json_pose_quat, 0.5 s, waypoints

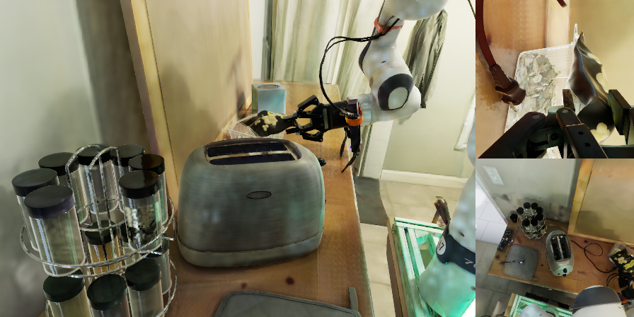R 395 -347 97, 94 27 -21, 20 6 98, 36. Camera 269 532 422, 27 -85 -44, -95 -30 -1
{"arm": {"position": [0.395, -0.347, 0.097], "rotation": [0.380, 0.468, 0.620, 0.502], "gripper": 0.036}}

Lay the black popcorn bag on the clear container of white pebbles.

{"arm": {"position": [0.399, -0.351, 0.090], "rotation": [0.381, 0.472, 0.619, 0.499], "gripper": 0.000}}
